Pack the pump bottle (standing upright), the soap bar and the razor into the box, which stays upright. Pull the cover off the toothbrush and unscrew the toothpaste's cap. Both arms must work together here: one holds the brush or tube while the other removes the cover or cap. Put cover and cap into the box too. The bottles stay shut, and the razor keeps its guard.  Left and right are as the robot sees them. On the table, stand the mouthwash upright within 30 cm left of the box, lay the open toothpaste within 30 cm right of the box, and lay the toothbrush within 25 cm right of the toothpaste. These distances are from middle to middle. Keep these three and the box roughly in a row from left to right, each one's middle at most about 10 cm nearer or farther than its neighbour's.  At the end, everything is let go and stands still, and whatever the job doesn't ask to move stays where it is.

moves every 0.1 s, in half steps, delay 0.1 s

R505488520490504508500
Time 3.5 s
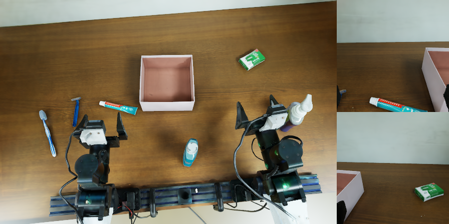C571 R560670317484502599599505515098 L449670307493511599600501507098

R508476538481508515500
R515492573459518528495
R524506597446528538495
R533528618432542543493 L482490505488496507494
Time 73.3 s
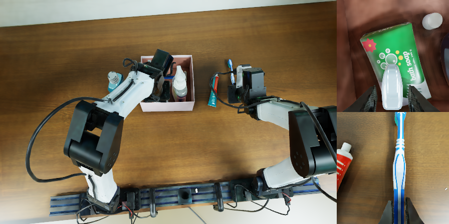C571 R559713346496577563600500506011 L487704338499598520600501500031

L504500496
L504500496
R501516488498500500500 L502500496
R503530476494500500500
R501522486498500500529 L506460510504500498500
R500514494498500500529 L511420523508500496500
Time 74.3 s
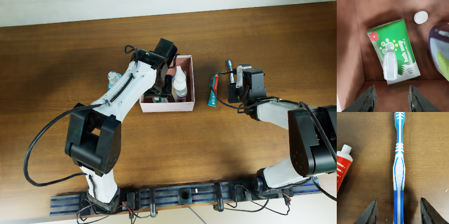C571 R559713346496577564600500506039 L488690337496599514600504498032

R497386512508500500500 L467398438535524486500
R498354500512500501500 L445462385539540486500
R504360464506498500500 L434524357541550490500
R505378438500496500500 L442550373546552490500
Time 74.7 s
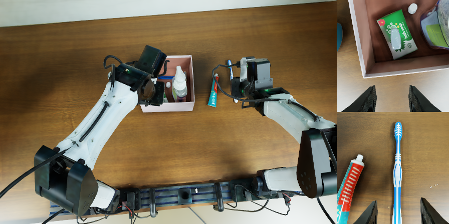C571 R559698345497579561600500506039 L484679323505595530599499487032

R507422430494494500500 L458532418546544492500
R507456436494494500500 L470504453542534496500
R502484462496494500500 L487486487530522497500
R497494484 L490486500518512499500
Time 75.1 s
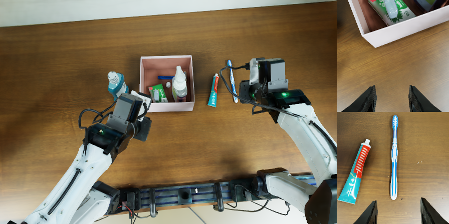C571 R561686333497582557600499506039 L478684308517586547594500465032

R494500494 L492490508510504498500
R494500494 L492490510510502496500
R496500494 L492490510510500496500
R496500496 L492490508508498496500
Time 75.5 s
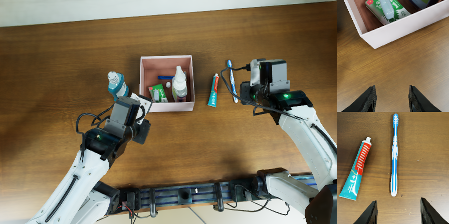C571 R561685332497582557600499507039 L478684307519585549592502462032

R496500496 L496490506506498498500
R498502496 L498494504
R498502496 L498496504
R500504496
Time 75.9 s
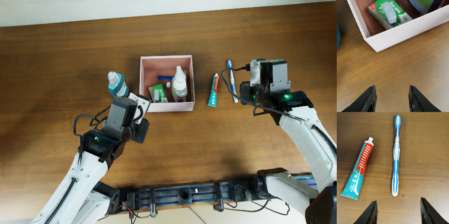C571 R561685332496582558600500508039 L477682308519583551592502462032

R500506496
R500506496
R500506498
R500506498
R500504498
R500504498
hold
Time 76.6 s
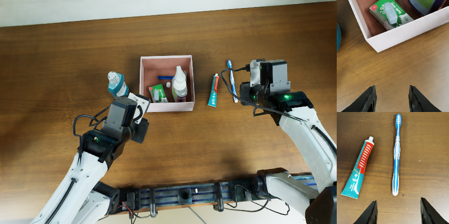C571 R561685332495582557600500508039 L477682308519583552593502462032

hold
hold
hold
hold
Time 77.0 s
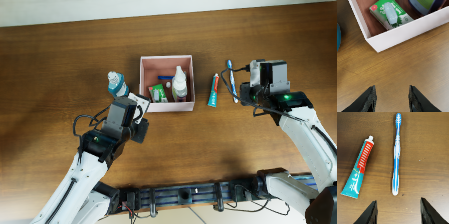C571 R561685332495582557600500508039 L477682308519583552593502462032

hold
hold
hold
hold
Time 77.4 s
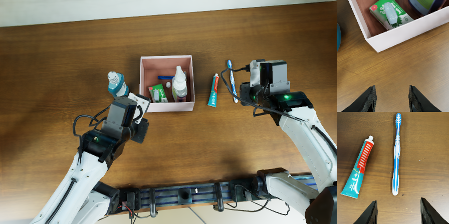C571 R561685332495582557600500508039 L477682308519583552593502462032

done
